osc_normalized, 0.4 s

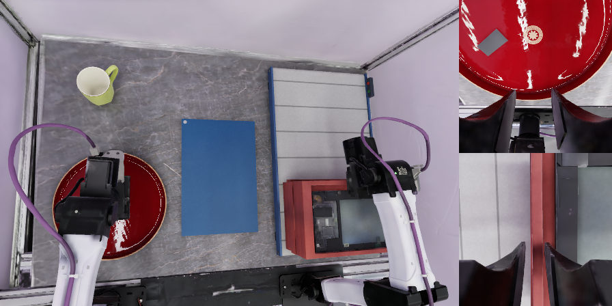R 330 -375 190, 1 -71 -70, -100 -1 0, 21. L 266 288 132, 13 2 -99, 1 -100 -1, 40. Camera 307 171 900, 13 -23 -96, -1 -97 23

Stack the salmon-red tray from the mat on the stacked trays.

[-0.011, 0.020, 0.219, -0.047, -0.090, 0.142, 0.05, 0.000, 0.000, 0.000, 0.000, 0.000, 0.000, 0.04]
